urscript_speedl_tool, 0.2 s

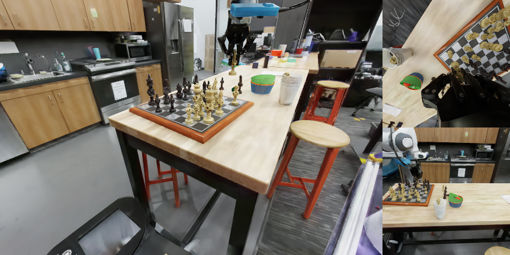R 160 89 668, 0 100 5, -99 1 -17, 25. Camera 273, -1 49 87, 100 2 0

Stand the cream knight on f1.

speedl(in_tool([0.130, 0.051, 0.026, 0.00, -0.01, 0.21]), a=5)
rq_move(255)
